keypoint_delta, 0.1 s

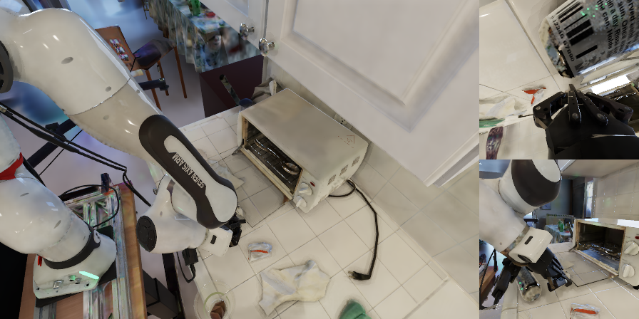R 5 723 318, 54 74 39, -29 -27 92, 0. Camera 755, 0 79 62, 100 0 0

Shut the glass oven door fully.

R504505501500502497503505489
